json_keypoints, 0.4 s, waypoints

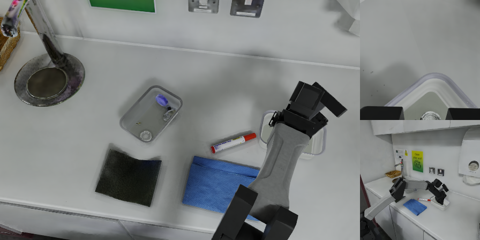R 585 -234 25, 49 -50 -71, -71 -71 1, 12. Camera 152 6 750, 49 11 -86, 21 -98 0
{"arm": {"points": [525.5, -173.5, 110.9, 596.1, -222.1, 25.3, 573.2, -245.0, 25.6]}}

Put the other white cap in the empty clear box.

{"arm": {"points": [520.8, -120.3, 196.1, 603.6, -160.0, 116.3, 576.3, -190.2, 113.4]}}
